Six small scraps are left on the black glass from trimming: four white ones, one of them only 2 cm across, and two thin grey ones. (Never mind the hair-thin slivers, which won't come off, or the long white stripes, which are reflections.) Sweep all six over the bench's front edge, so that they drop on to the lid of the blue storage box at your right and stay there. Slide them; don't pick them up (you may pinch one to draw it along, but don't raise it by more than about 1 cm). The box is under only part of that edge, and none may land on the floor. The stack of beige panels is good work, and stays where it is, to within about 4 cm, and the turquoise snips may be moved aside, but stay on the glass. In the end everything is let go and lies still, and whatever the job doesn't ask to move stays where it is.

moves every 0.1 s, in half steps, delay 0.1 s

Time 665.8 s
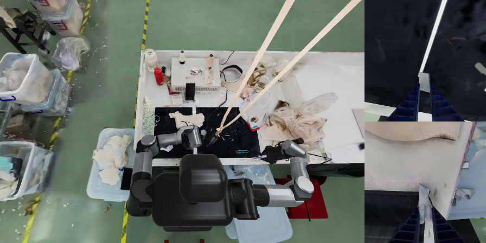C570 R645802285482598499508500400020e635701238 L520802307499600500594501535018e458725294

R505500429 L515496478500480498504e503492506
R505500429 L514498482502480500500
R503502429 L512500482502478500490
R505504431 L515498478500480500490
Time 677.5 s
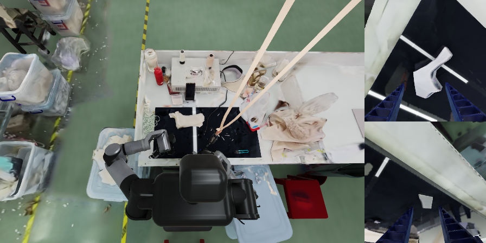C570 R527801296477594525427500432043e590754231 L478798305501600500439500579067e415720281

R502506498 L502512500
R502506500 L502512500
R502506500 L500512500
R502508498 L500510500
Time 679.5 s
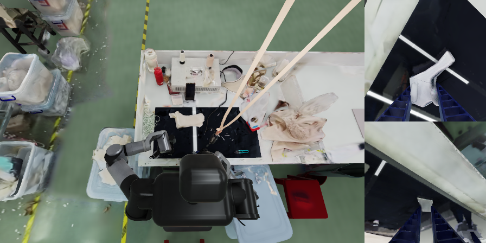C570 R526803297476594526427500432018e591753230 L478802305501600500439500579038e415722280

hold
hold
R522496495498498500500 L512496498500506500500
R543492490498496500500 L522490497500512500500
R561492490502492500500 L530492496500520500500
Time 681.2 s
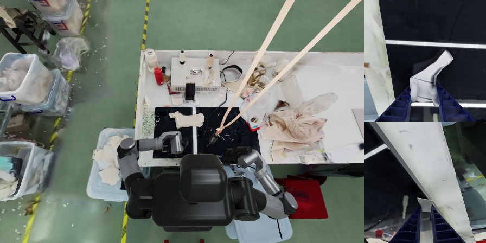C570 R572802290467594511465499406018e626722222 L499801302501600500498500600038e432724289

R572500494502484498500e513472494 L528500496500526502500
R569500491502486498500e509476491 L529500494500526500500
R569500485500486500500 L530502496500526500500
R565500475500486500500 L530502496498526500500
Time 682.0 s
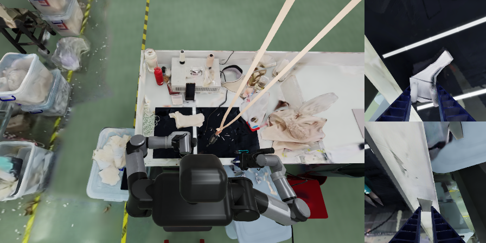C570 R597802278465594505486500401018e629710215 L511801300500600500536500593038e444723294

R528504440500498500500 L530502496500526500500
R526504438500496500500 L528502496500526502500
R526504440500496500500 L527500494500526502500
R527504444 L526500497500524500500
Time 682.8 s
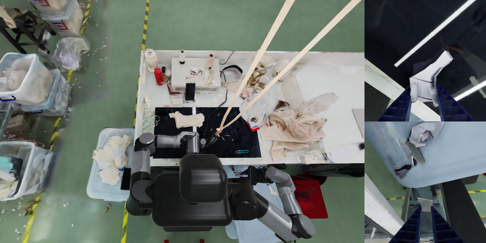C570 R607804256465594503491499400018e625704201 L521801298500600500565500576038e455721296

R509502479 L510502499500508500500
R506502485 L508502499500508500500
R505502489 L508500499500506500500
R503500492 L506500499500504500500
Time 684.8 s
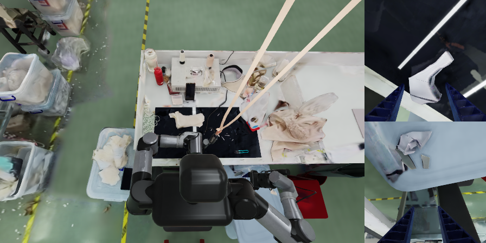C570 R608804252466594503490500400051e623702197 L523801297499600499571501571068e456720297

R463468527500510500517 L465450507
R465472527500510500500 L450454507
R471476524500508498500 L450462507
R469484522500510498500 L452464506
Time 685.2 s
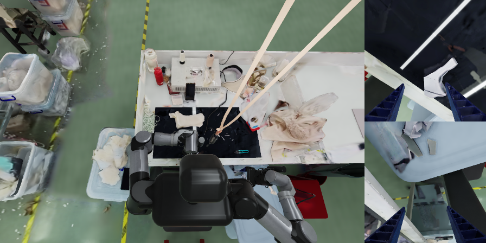C570 R601798257466594506482500402068e623701197 L514792299499600500571501571068e448716298

R463490527500512498500 L445462509
R461492525498510500500 L445464509
R462496529500508500500 L444466507
R462500529500510500500 L442464506
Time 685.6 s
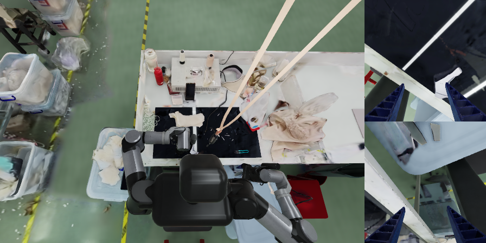C570 R594797263468594509472499404068e623702198 L502785301499600500571501571068e437711297

R459500528500510500500 L443466508
R462498529500510500500 L444466507
R458498530500512500500 L441464508e439458482
R461500527500510500500 L443464508e443456479
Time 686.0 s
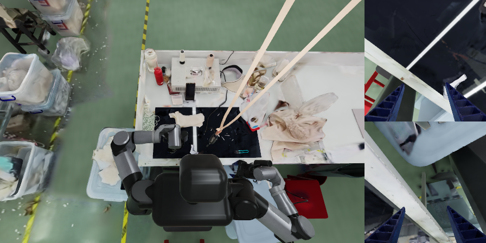C570 R587797270470595511463499407068e624706201 L490777302499600499571501571068e425705294

R459498528500510502500 L445464509
R460500530500512502500 L443464510
R459500528500510500500 L445466509
R459500526500510500500 L445466509
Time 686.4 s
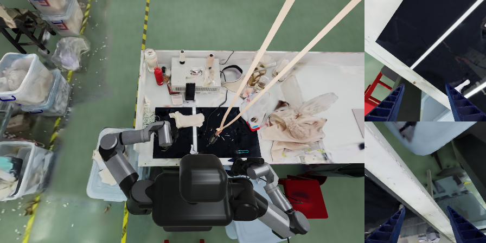C570 R579797276471595514455499411068e624712205 L478770304499600499571501571068e415697289

R457498528500512502500 L443464508
R459498526500510502500 L443466510
R453498528502510502500 L443466508
R448500531500512502500 L441466508
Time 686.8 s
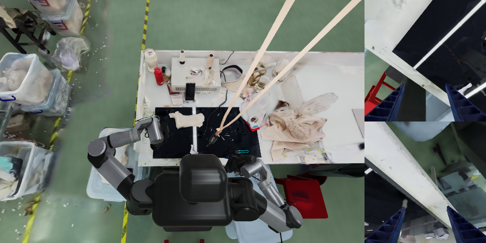C570 R571797282472594518447500415068e622720209 L466763306499600499571501570068e407691282

R459498522500508502500 L459476508
R455498522500508500500e475550524 L482490504
R443500526500512500500e464564533 L496498501
R427494530500512502500
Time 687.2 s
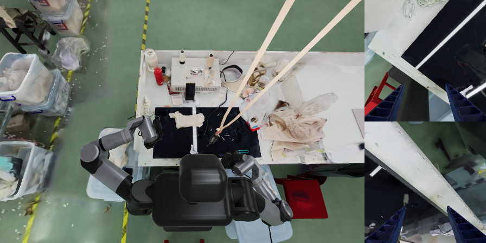C570 R561797288474594520439500421068e617731215 L461760307499600500571501570068e403687278

R429496524500510502500 Le495488495
R428494522502508502500 Le495488495
R430496517500508502500
R425494514500506502500
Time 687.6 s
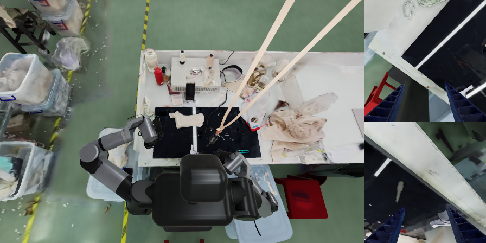C570 R547796293475594523433500426068e608742224 L461760307499600500571501571068e403686278

R427494512498504500500
R456498504
R462498505500502500500
R460500505
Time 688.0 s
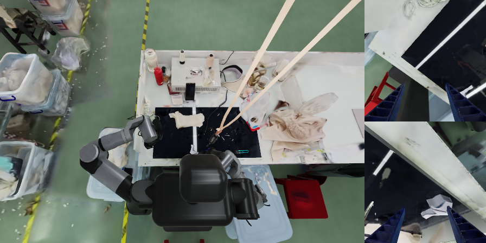C570 R537795295476594523430500429068e599749231 L460760307499600500571501571068e403686278

R452498504500502502500
R476500503
R480500501e499502524
R480500503e500500528
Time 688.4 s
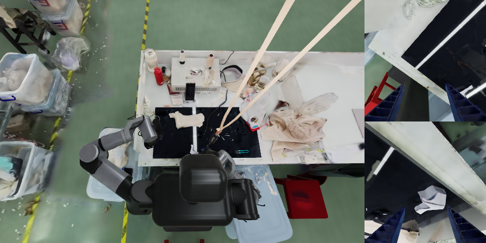C570 R530794296475594524429499430068e594752234 L460760307499600500571501571068e403686278

R482502502500500498500
R484502500
R486500500
R488500500500502500500
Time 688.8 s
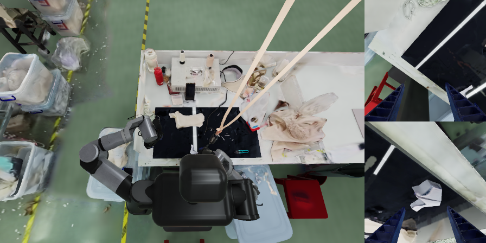C570 R526794296476594524429500430068e593753238 L460760307499600500571501571068e403686278

R490502499e505496520
R490502497e509496525 Le497490496
R492502501 Le497490496
R494502501
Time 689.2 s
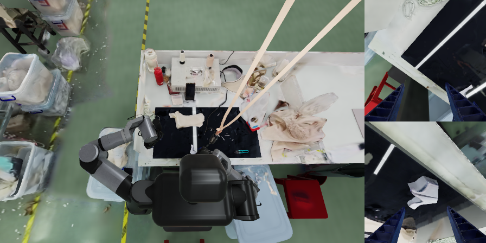C570 R524794297476594525428500431068e593753241 L461760307499600500571501571068e403685278

hold
hold
hold
hold
hold
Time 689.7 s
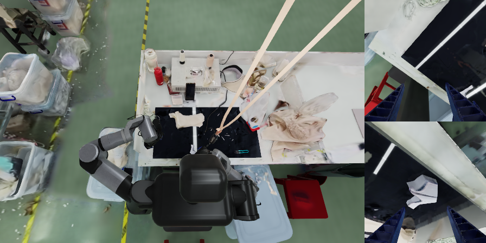C570 R524794297476594524428500430068e593753241 L460760307499600500571501571068e403685278

hold
R500508498
R500516498
R500522498
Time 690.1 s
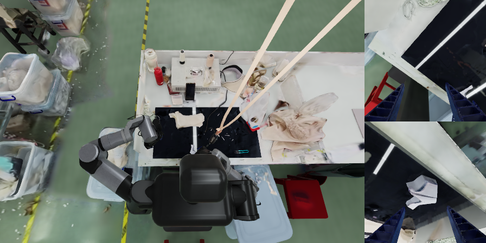C570 R523795297476594525428500431068e593753241 L460760307499600500571501571068e403685278

R502522500
R504514499
R504512497e511494507
R502514500e513494508
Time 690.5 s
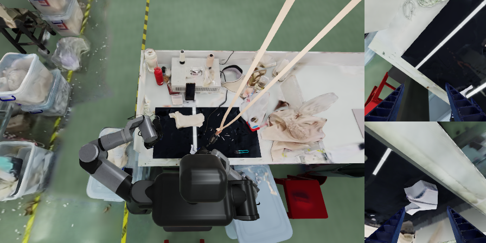C570 R523799297476594524428499431068e593753240 L460760307499600500571501571068e403685278

R502514500
R502512500
R502514500
R504514497
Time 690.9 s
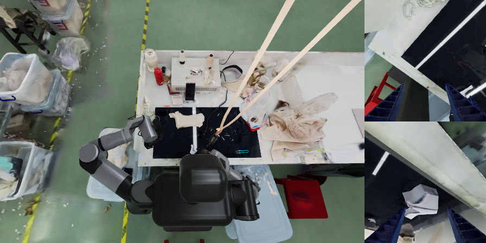C570 R523801297476594524428500431068e595752240 L460760307499600500571501571068e403685278

R504510497
R504506497498502498466
R504504499500502498466
R500500502500500500479
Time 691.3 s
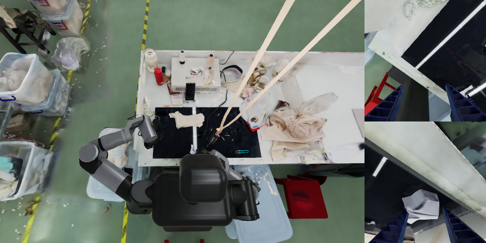C570 R523802297477594524427500431040e595752240 L460760307499600500571501571068e403685278

R500500500500500502494
R502500502500500500495
R504502499500500498495
R500500500500500500505
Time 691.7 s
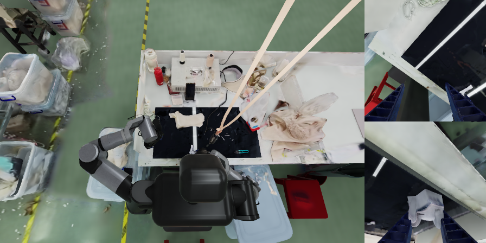C570 R523802297477594524427500431039e595752240 L460760307499600500571501571068e403685278

hold
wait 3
R523496493500496500500
R545492488500494500500
R565496487502492500500
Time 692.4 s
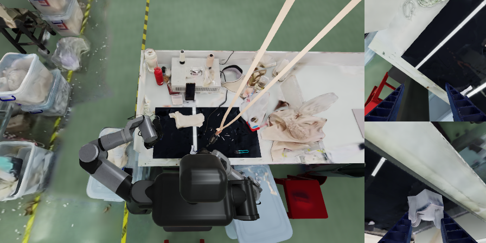C570 R528802295476594523429499429039e600749238 L460760307499600500571501571068e403685278

R567498485500490500500
R573500486500488498500
R572498492502484500500
R574500494500482498500e557444474
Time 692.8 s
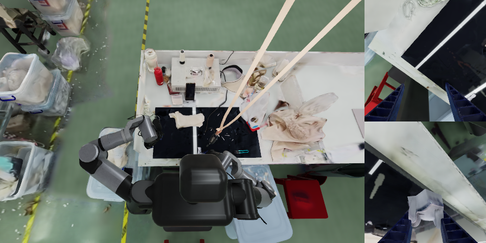C570 R541801292473594521438499422039e613740233 L460760307499600500571501571068e403685278

R574500496500482498500e550444479
R574500498500482498500
R578502496500480498500
R576502496502480498500
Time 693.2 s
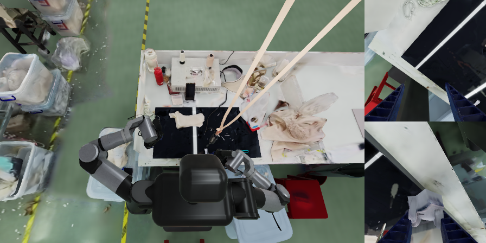C570 R555801291469594516451499413039e624727230 L460760307499600500571501571068e403685278

R578504496500482498500
R576502492500482498500
R578502492500484498500
R575502488500486498500e516454486
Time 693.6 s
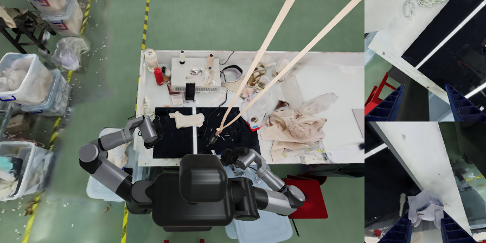C570 R570801289467594511465499406039e631713228 L460760307499600500571501571068e403685278

R577502490500486498500e510462487
R575502488500486498500
R577502490500488498500
R573502484500488500500
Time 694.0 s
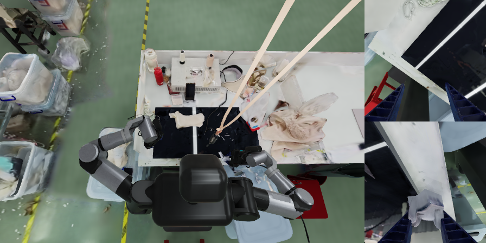C570 R584801286466594508476499403039e633705226 L460760307499600500571501571068e403685278

R574502482500490498500
R571502474498492498500
R568502469498494498500
R566504463
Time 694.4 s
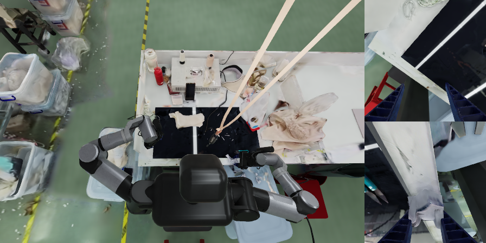C570 R598801281466594505484500401039e634700223 L460760307499600500571501571068e403685278

R563504459500498498500
R561504458
R559504460
R559504460498500500500
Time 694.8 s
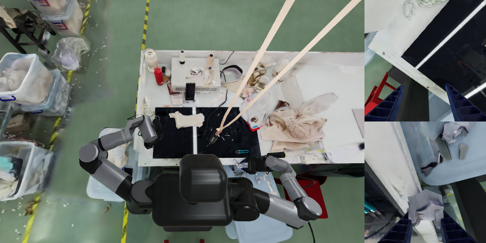C570 R611802273466594505485500401039e633698217 L460760307499600500571501571068e403685278

R561504458
R561504460500500500500
R559506460500498500500
R555504462
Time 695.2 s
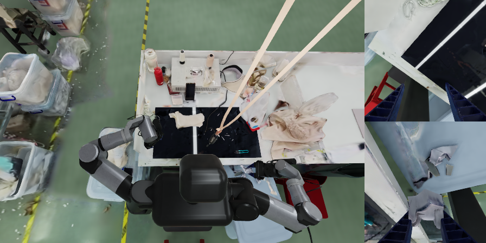C570 R623803265466594504488500401039e632699214 L460760307499600500571501571068e403685278

R548504467
R539502475
R530502480498500500500
R524502485
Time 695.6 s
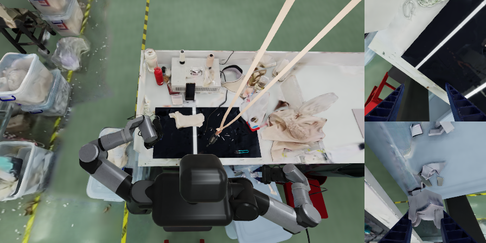C570 R631803259466594503488499401039e631700212 L460760307499600500571501571068e403685278

R518502487
R515502488
R511502492
R509500495502500500500
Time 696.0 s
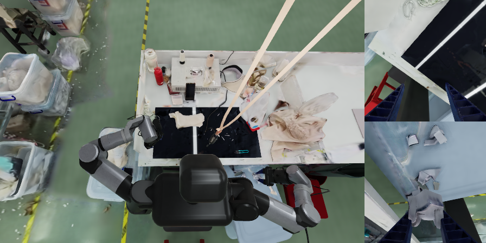C570 R635804256466594503488499401039e631700212 L460760307499600500571501571068e403685278

R507500495
R509500493
R505500495
R502504500500500500530
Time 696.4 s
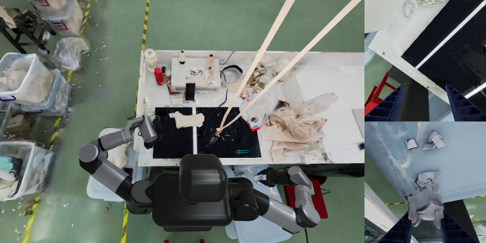C570 R636804255466594504488500401038e631701212 L460760307499600500571501571068e403685278

R498506502500498500530
R498506500498498500519
hold
hold
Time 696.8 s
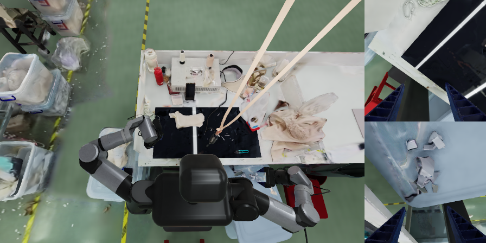C570 R636804255466594503489499401068e631701213 L460760307499600500571501571068e403685278

hold
hold
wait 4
R512478502501496494500
R525458505500492488500
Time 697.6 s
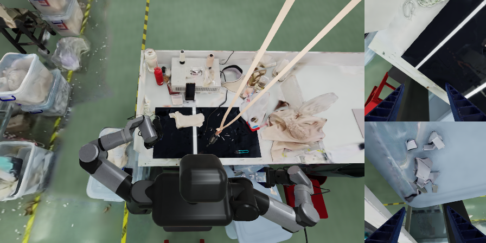C570 R637803255467594502490499400068e631698213 L460760307499600500571501571068e403685278

R540432509502486482500
R548418510501482478500
R548416510499480478500
R542422509499482480500
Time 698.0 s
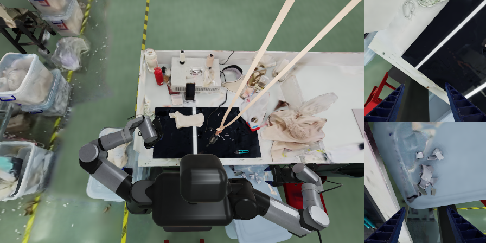C570 R646788257481598499502500400068e632688212 L460760307499600500571501571068e403685278

R523456505501490490500
R506486501
hold
hold
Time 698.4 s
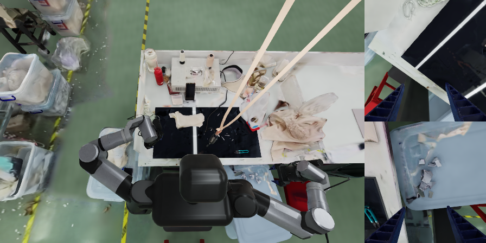C570 R649782258486599499506500400068e631684211 L460760307499600500571501571068e403685278

hold
hold
hold
hold
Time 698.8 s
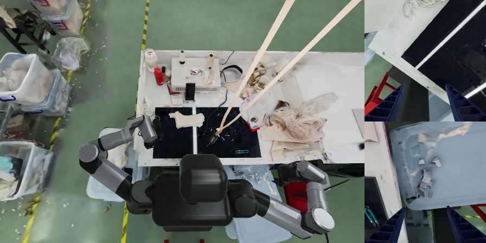C570 R649782258486599499507500400068e631684211 L460760307499600500571501571068e403685278

hold
hold
hold
hold
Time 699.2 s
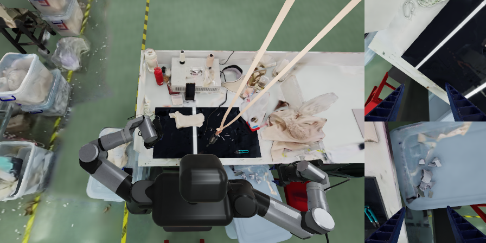C570 R649782258486599499507500400068e631684211 L460760307499600500571501571068e403685278

hold
hold
hold
hold
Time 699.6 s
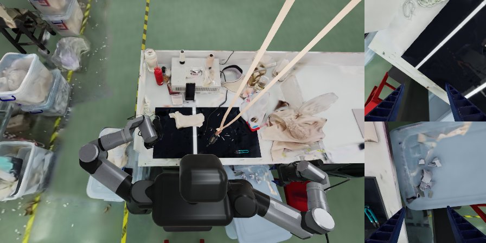C570 R649782258486599499507500400068e631684211 L460760307499600500571501571068e403685278

done
